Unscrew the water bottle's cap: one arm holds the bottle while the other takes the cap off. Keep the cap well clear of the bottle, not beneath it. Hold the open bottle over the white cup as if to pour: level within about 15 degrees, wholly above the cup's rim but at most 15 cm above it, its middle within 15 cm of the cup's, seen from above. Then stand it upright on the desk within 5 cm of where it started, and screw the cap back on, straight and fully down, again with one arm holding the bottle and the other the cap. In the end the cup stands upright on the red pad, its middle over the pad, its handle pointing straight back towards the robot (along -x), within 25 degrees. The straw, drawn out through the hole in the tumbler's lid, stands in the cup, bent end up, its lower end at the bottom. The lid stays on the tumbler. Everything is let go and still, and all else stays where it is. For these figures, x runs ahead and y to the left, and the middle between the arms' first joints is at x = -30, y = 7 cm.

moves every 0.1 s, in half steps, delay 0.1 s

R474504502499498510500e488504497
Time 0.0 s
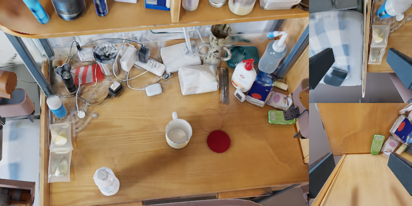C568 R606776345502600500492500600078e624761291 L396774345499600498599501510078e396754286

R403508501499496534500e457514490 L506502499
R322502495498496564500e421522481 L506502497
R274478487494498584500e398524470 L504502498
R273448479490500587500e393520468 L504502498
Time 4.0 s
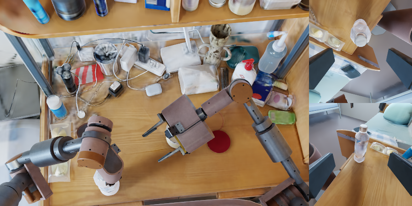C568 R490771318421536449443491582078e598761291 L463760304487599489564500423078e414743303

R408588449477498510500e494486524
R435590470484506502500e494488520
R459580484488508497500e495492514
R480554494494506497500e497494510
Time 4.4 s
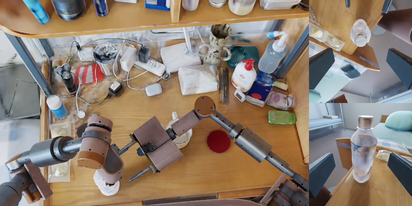C568 R475788310419525447445499584078e597759295 L463760304487599489564500423078e414743303

R492522497e498498504
R500506500
hold
hold
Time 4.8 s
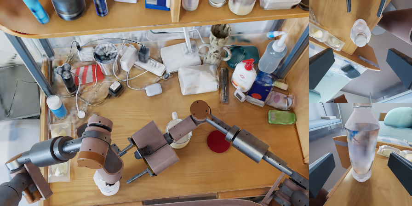C568 R474792310418525448447501585078e596759296 L463760304487599489564500423078e414742303

hold
R490504495 L500506500502512500495
R481510488 L500512500502524500495
R485510491 L500512498500518500490
R485508489e495494510 L498510500500518500490
R483510488e497492514 L498512500500524498490
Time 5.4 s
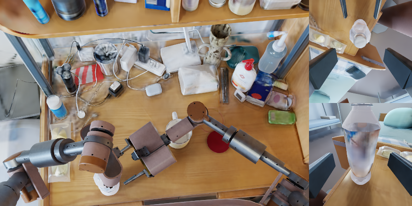C568 R471793309418525448447500585078e594758296 L463762304486599491551500414067e412742304

R487512489 L498510500500520498490
R485508491 L500510500502518500490
R485506491 L500510502502518500490
R485504491 L498508500500516500491e505514486
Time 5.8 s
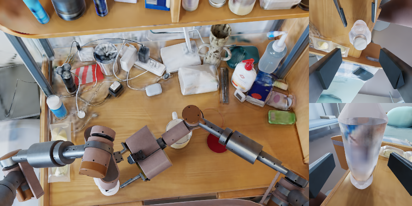C568 R468794307418525448447500585078e593758297 L463764304485599494537500407052e410742304

R487504491e499492514 L498506500500514500495e510520483
R489504493e500490516 L502508498500512498500
R493506493 L502506500500512498500
R493506493 L500506500500510500500
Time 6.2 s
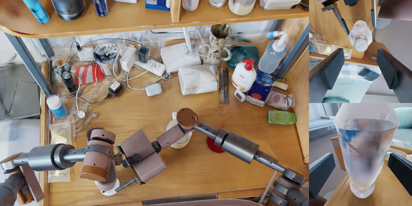C568 R465795305418525448446500584078e592757298 L463765304486599495527499404048e411743303

R493504493 L498506500500510500500e507516485
R492504495 L500506498500510500500e507516485
R492502495e500490516 L502504498500506498500
R494502495e504490518 L500502500500506498500
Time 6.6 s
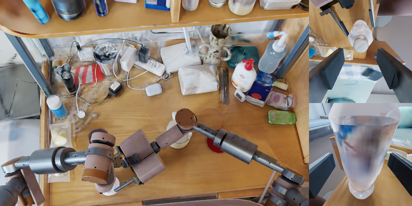C568 R463796304418525448447500585078e591756299 L463766304485599497520500402048e411745301

R494502495 L500504500500506500500
R496502498 L500504500502506500500e509512489
R496502498
R496502498 L500502500500504500500
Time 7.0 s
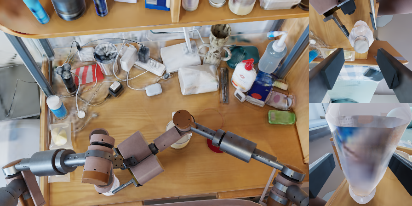C568 R463796303418525448446500584078e591755300 L462767304486599498517500401048e411746300

R494502497 L500502500500506500500
R494500495e501492514 L500504500
R496502496e504490516 L500504498500504500500
R496502496 L500502500500506500500
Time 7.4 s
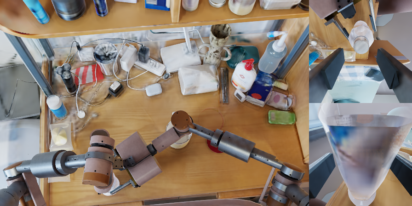C568 R461796302418525448446500584078e591755301 L462768304486599499513500401048e412747299

R498502498 L502502500500506500500
R496500498 L500504500
R494502497 L500504498500504500500
R496502498
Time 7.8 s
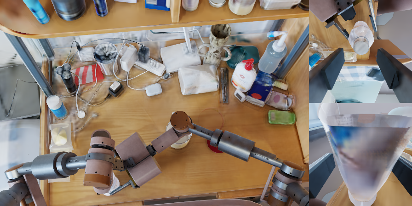C568 R461797302418525448446500584078e591754302 L462768304486599499509500400048e412748298

R496502498e501492512 L500502500500504500500
Re501490514
hold
hold
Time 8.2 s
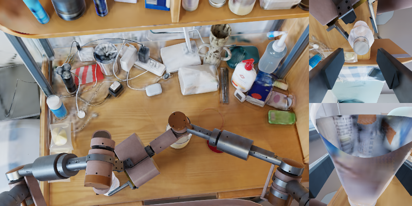C568 R460796302418525448446500584078e590753303 L462768304485599499507500400048e413749297

hold
hold
R500500500500500500495 L500512498
R500500502500500500495 L500524498
R500500502500500500495 L500524498
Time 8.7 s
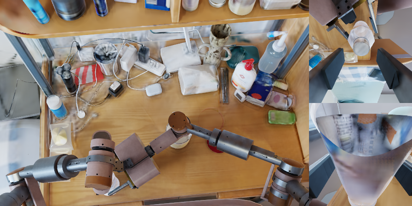C568 R460796302418525448446500584074e590753303 L463770304486599500506501400048e413751295

R498500502 L500524498
L500526498
Re501490514 L500524498
R500500502500500500495e501490514 L500512500498500500495
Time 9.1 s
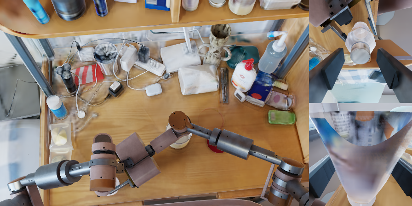C568 R460796302418525448447500584071e590753304 L463775304486599500506501400048e413754290

R500502500500500498495 L500504500498500500495
R500500502500500500490 L500500500500500500490
R500500500500500500490 L500500500500500500490
R500500500500500500490 L500500500500500500490
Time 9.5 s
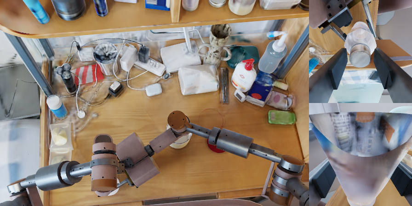C568 R460797302418525448446500584059e590752305 L463776304486599500506500400036e413755290

R500498500500500500490 L500500500500500500490
R500500500500500500490 L500500500500500500490
R500500500500500500490 L500500500500500500490
R500500500500500500495 L500500500500500500490
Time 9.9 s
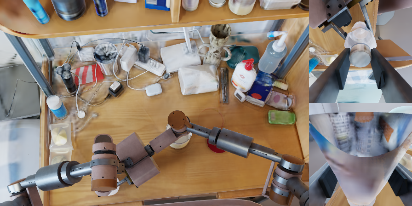C568 R460797302418525448446500584053e590752305 L463776304486599500506500400028e413755290

R500500500500500500495 L500500500500500500495
R500500500498500500495 L500500500500500500495
R500500500500508500505 L500500500500484500495
R498500502500516500500 L500500500500468500505
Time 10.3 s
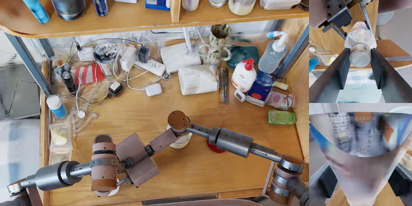C568 R460797303417526450448500586053e592752305 L463776304486599499510501401028e414755289

R502502502500518500500 L502500498500464500500
R502500500500516500500 L502500498500466500500
R502502500500516500500 L502500498500466498500
R500502500500518500500 L500500498500464498500
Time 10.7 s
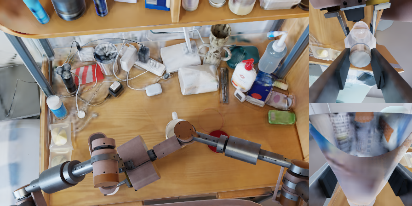C568 R460797303412526461459500591053e599755302 L463776304487599496537501407028e417757285

R500500500500518500500 L500500498498464500500
R502500500500518500500 L502500498498466500500
R502502500500518500500 L502500498500466500500
R500502498500518500500 L502498498500464500500e504502496
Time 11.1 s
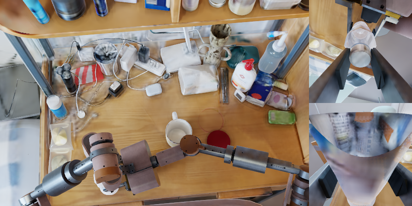C568 R460797303407526473472500596053e605757299 L463776304489599493561501420028e420759282

R500502500500518500500e524500500 L502498498500464500500e500500500
R502500500498516500500e522496506 L500498500500468500500
R502502498500516500500 L500498500500466498500
R502502500502518500500 L500498500500464498500
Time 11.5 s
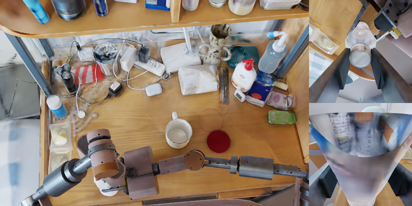C568 R459797303404525486486501599053e609756301 L462775304491599490580501440028e422760281

R502502498500516500500 L502496498498464500500e498500502
R502504496502516500500 L502496498498466500500e491496507
R502506498502516498500e467424599 L500498500500468500500
R504510500500516496500 L500498500500466500500
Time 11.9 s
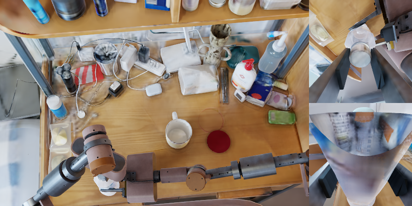C568 R460797304403525499499500600053e608749312 L463774304495599488593500463028e423760280

R502504500500516498500 L500498500500464500500e494500499
R500502500498516500500 L502500500500464500500e485500505
R500500500498510500500 L500496500500484500500
L500490500
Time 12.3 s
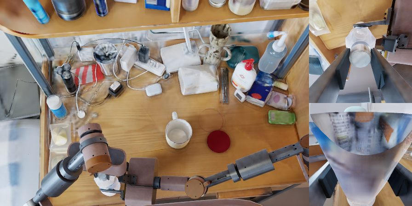C568 R460797304404526509509500600053e605744317 L463774304498599487599500485028e422760280

L500488500e482490522
L500488500e473486528
L498488502
L500488502
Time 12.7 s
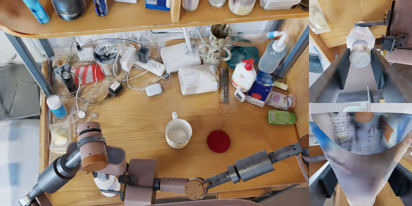C568 R460797304404526509510501600053e604744317 L463772304498599486599500485028e419758283

L497486508e477484528
L495486516e466476539
L490486519
L492488517
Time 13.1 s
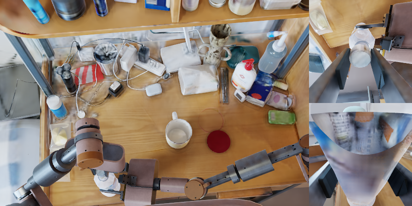C568 R460797304404526509510501600053e604744317 L462769306498599487599500484028e416755289

R500494500 L494486518e473476532
R500486500 L492482519e466470539
R500482500 L488480523
R500488498 L495488516
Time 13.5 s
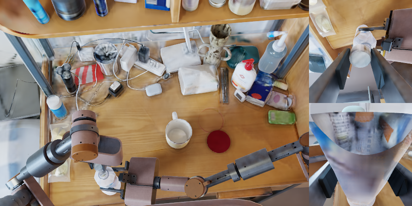C568 R460795305404526510510501599053e604743319 L461766310498599487599500484028e412751294

R500490500 L495488514e476478524
R500486500 L492486517e469470531
R500482500 L490482523
R498488500 L495488516
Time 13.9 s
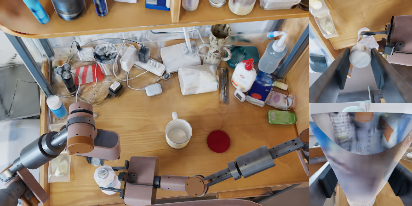C568 R460793305404526510510501599053e604741320 L459763313498599487599500485028e409747298

L499496506
Le487492507
Le487492507
hold
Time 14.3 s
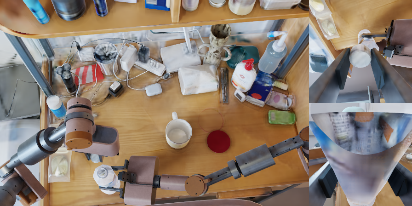C568 R460792305404526510510501599053e604740321 L459762314498599487599500485028e407745300

hold
hold
R502500500496502500500e506504497
R506500503482506502500e519516486
R513498507461510504500e537530471
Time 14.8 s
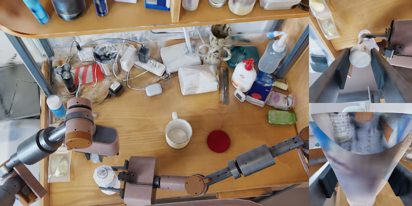C568 R460792305404526510512506599053e606742319 L459762314498599487599500485028e407745300

R523498512445514507500e554542455
R534494519433520510500e568550440
R548490529424524513500e579552425
R562486542418526518500e587550412
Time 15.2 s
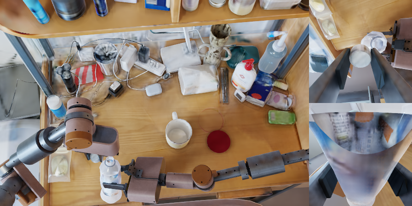C568 R466790307403523509521552583053e618750308 L459762314498599487599500485028e407745300

R578482551419526525500e590544402
R595478559423528527500e590534396
R608476564427528529500e588522398
R616478567437526530500e582514399
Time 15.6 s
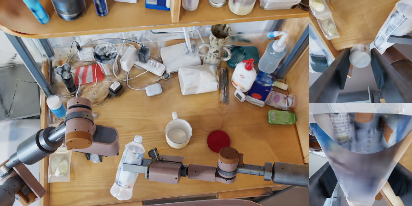C568 R484785319402512517517592535053e635757289 L459762314498599487599500485028e407745300

R615480561453524528500e571506410
R606482552460520524500e559498425
R585486540470516517500e543496444
R552490525487510511500e525496466
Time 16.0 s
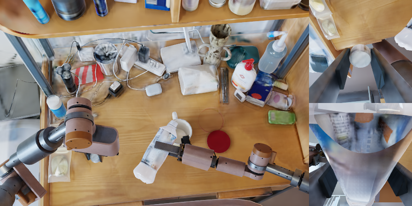C568 R505782329404502529504600505053e647758275 L459762314498599487599500485028e407745300

R521496510496504504500e509498487
R508500505
hold
hold
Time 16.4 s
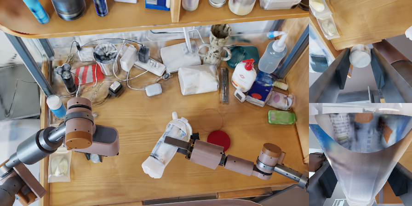C568 R508782331405502530503600503053e649758272 L459762314498599487599500485028e407745300

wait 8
R490502495502498498500e496502504
R465508485511494493500e482504520
R435514470522488484500e466504543
R406518455534482479500e450504566
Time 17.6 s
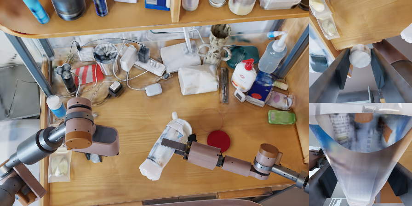C568 R504783329404504528506599508053e647758275 L459762314498599487599500485028e407745300

R391518446549478474500e436500582
R385522439555476471500e425492593
R391522438567474470500e416482599
R401520438573472473500e412472600
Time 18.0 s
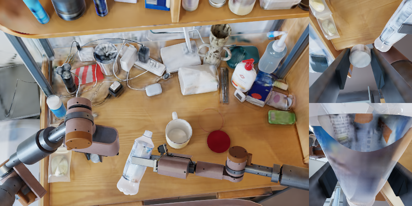C568 R479788316403517515522581554053e631756294 L459762314498599487599500485028e407745300

R415518446575474475500e410462598
R430514455582474480500e411454590
R445512465578476483500e418448583
R460506472571478489500e425448567
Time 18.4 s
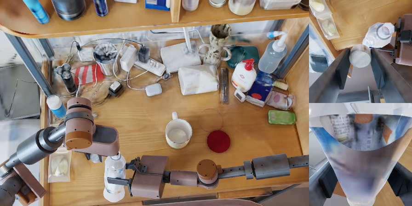C568 R464792308404526511520535591053e614748311 L459762314498599487599500485028e407745300

R474504481561482492500e439452554
R483502488547486494500e454462538
R491500491526490498500e474476522
R496500496510496499500e489490509
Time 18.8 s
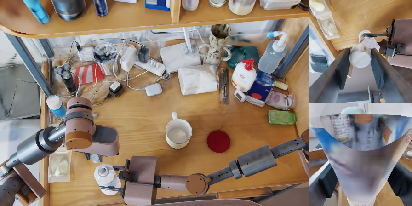C568 R460792305404526510511502599053e605741320 L459762314498599487599500485028e407745300

hold
hold
hold
hold
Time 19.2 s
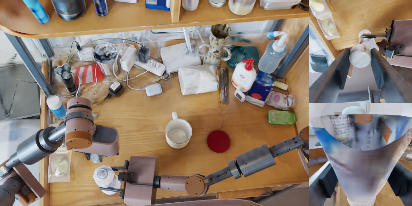C568 R460792305404526510510501599053e604740321 L459762314498599487599500485028e407745300

R500506500 L503506492
R500508500 L505510484
R500510500 L506512482
R500510500 L505512484
R500508500 L505510484
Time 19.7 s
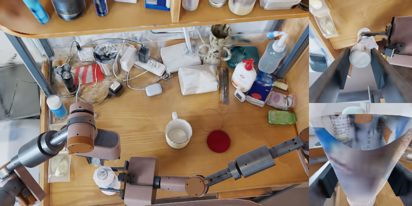C568 R460793304404526509510500600053e604741320 L460764311498599487599500485028e407746299

R500506500 L505510486e494504495
R500506500 L503508490e492502497
R500506500 L503506492
R500506502 L503506490
